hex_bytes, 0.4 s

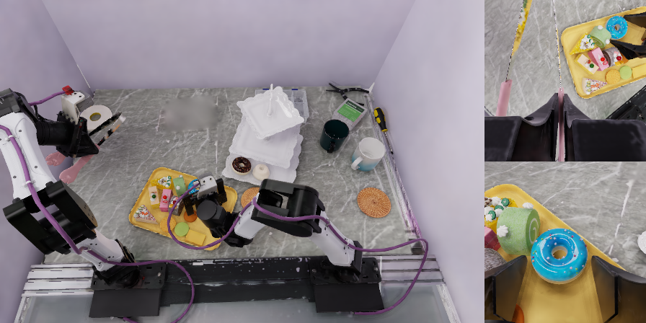R -126 912 450, -43 21 88, 90 1 44, 80. L -382 684 460, 50 72 48, 80 -17 -58, 5. Camera 941, 1 85 53, 100 -2 0

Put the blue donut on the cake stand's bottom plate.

7F78038068058038078F3800800800800800800FFF
